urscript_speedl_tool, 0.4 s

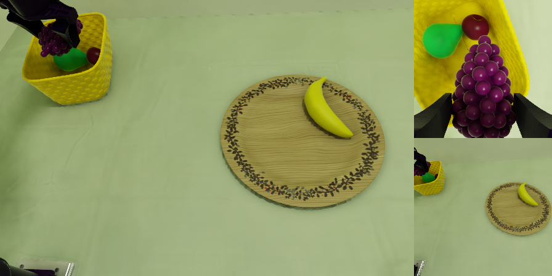R -332 348 487, -6 98 19, 95 12 -30, 66. Camera 511, -10 83 55, 99 11 0

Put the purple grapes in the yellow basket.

speedl(in_tool([0.005, -0.021, 0.004, 0.01, 0.00, -0.08]), a=5)
rq_move(191)
